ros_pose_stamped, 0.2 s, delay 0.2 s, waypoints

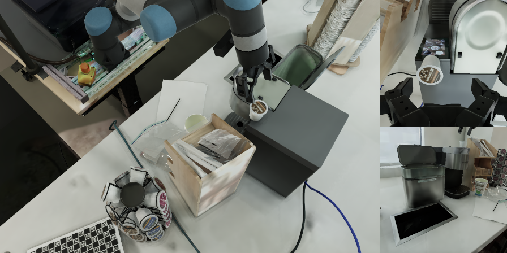R 766 -9 415, 37 3 -93, -10 100 0, 85. Camera 935 -486 1105, -30 35 -89, 75 66 1
pose: {position: {x: 0.7658, y: -0.0094, z: 0.4151}, orientation: {x: -0.048, y: 0.980, z: 0.008, w: 0.191}}
gripper: {position: 0.0848}

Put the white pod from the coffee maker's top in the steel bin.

pose: {position: {x: 0.7799, y: -0.0287, z: 0.4075}, orientation: {x: -0.051, y: 0.989, z: 0.007, w: 0.139}}
gripper: {position: 0.0850}
